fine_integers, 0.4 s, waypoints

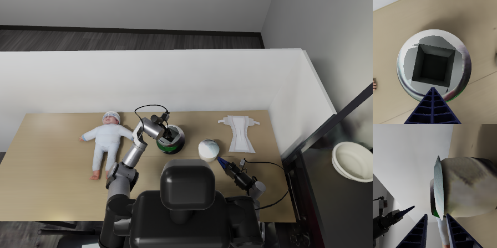R 393 -236 120, 81 58 -5, -4 -3 -100, 28. L 533 98 220, 45 -20 -87, -41 -91 0, 0. Camera -93 -20 1284, 54 -1 -84, -2 -100 0
39337,-23603,12038,-14862,7635,-7239,2840,53285,9841,21972,28755,-6112,7638,0

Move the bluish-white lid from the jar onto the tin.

41852,-21844,11946,-14856,7655,-7241,2785,53319,9830,22005,28742,-6099,7671,0
